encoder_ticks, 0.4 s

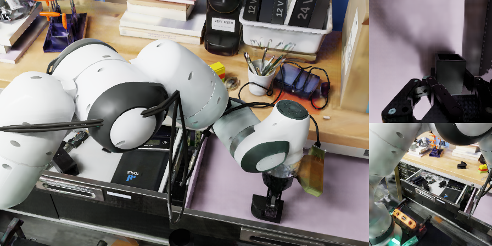R joints -37 44 -8 -100 6 143 -139, 462 -464 229, -4 -3 -100, -100 -2 4, 45. Camera -219 -437 1197, 67 21 -71, 30 -96 0
1627,2547,1958,911,2120,3678,462,45

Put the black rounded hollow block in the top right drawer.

1602,2558,1983,930,2142,3673,434,6
